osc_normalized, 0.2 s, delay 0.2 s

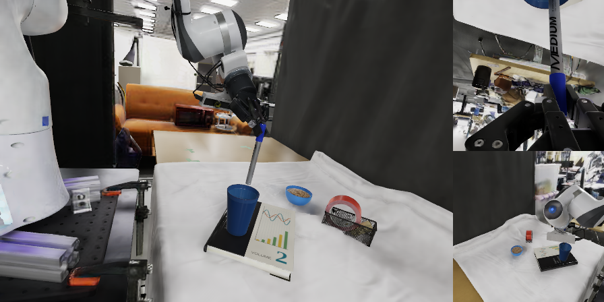R 475 82 306, 19 -75 -63, 93 34 -12, 18. Camera 207 -447 429, 32 90 -30, 95 -29 14

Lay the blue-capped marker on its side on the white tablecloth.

[0.072, 0.165, -0.008, 0.144, 0.006, -0.049, 0.99]
